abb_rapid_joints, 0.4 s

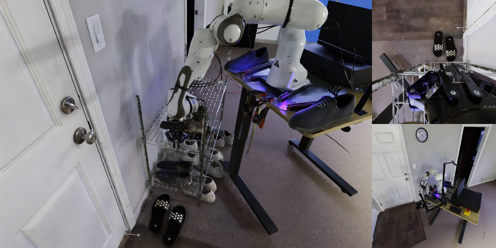R joints -17 86 7 -82 47 165 66, 548 -103 -313, 10 27 -96, 79 -61 -8, 24. Camera 827 752 570, -29 -73 -62, -93 37 0
MoveAbsJ [-17.1,85.6,6.6,-81.8,47.4,164.9,66.2], vmax, fine, tool0;
g_MoveTo 23.8;

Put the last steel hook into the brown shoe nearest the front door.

MoveAbsJ [-15.5,88.7,5.4,-78.1,46.8,164.4,67.7], vmax, fine, tool0;
g_MoveTo 23.4;
